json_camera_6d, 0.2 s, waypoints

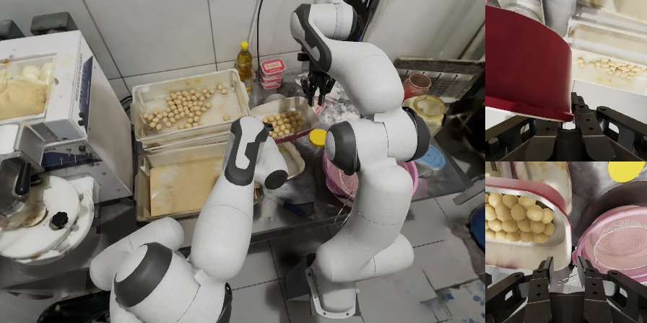R 265 -219 984, 2 87 49, 94 -18 28, 30. L 34 -135 996, -17 -56 81, -92 38 6, 7. Camera 1116, -1 -48 -88
{"right": {"position": [0.265, -0.219, 0.984], "rotation": [-0.333, -0.456, 0.825, 0.943, -0.177, 0.283], "gripper": 0.030}, "left": {"position": [0.034, -0.135, 0.996], "rotation": [0.338, 0.735, 0.588, -0.925, 0.375, 0.063], "gripper": 0.007}}

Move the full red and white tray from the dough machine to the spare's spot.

{"right": {"position": [0.266, -0.217, 0.987], "rotation": [-0.347, -0.454, 0.821, 0.938, -0.186, 0.293], "gripper": 0.030}, "left": {"position": [0.033, -0.133, 0.995], "rotation": [0.344, 0.731, 0.590, -0.923, 0.378, 0.070], "gripper": 0.000}}
